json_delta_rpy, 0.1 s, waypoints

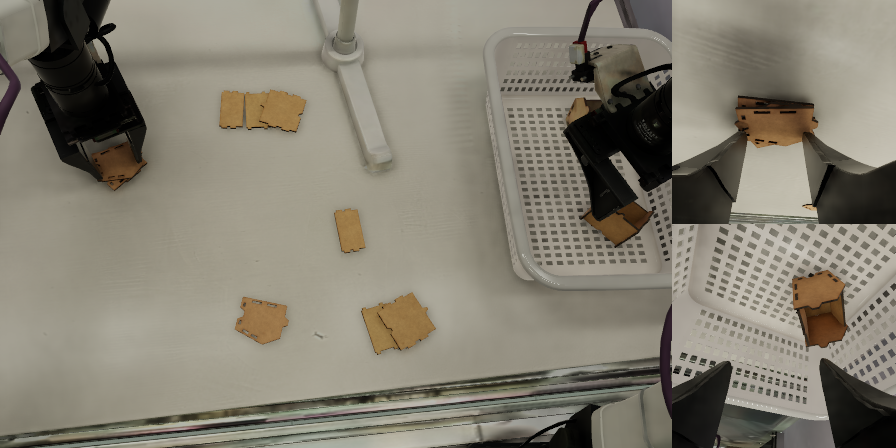R 299 -383 123, 4 5 -100, 49 -87 -2, 74. L 383 218 21, 0 0 -100, 46 -89 0, 46. Camera 21 5 719, 37 -9 -93, -2 -100 9

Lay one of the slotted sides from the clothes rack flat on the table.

{"right": {"position": {"x": -4.2, "y": 50.2, "z": 29.4}, "rotation": {"roll": 12.4, "pitch": -5.1, "yaw": -13.5}, "grip": 0.86}, "left": {"position": {"x": -4.0, "y": 0.6, "z": 1.9}, "rotation": {"roll": 0.1, "pitch": 0.5, "yaw": 0.0}, "grip": 0.52}}
